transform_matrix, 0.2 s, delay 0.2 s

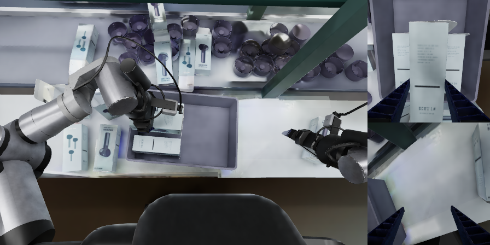R 299 -405 143, 42 9 -90, -45 -84 -29, 86. L 361 92 175, -2 -26 -97, -100 9 0, 61. Camera 167 11 884, 25 -3 -97, 0 -100 3
right matrix: 0.788 -0.453 0.418 0.299 -0.530 -0.844 0.085 -0.405 0.314 -0.289 -0.905 0.143; gripper: 0.086
left matrix: -0.087 -0.996 -0.023 0.361 -0.961 0.090 -0.260 0.092 0.262 -0.001 -0.965 0.175; gripper: 0.061

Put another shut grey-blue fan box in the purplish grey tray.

right matrix: 0.817 -0.441 0.371 0.285 -0.480 -0.877 0.015 -0.453 0.319 -0.190 -0.929 0.130
left matrix: -0.084 -0.996 -0.024 0.361 -0.961 0.088 -0.262 0.091 0.264 0.001 -0.965 0.175; gripper: 0.058
